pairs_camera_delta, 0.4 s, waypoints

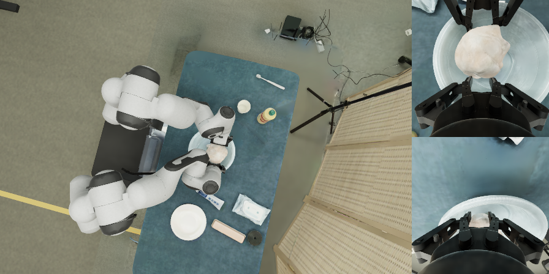R 44 149 1362, 8 -21 97, -97 -24 2, 44. L 72 26 1371, -7 42 91, -98 -22 2, 44. Camera 1437, 0 -7 -100

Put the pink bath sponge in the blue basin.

R: position x=-13 y=+9 z=-54 rotation rx=+0.9 ry=-0.3 rz=-0.3 | L: position x=-6 y=-22 z=-60 rotation rx=-0.4 ry=-0.4 rz=+0.7 grip=+1
